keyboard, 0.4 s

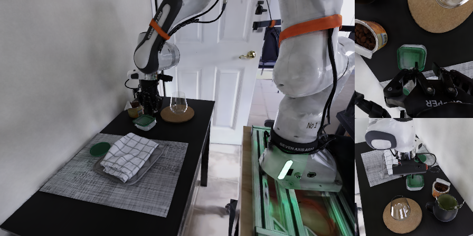R -150 437 734, -9 99 -10, 84 2 -54, 40. Camera 521, -3 54 84, 100 5 0

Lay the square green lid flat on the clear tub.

> d28 r49 s10 z45
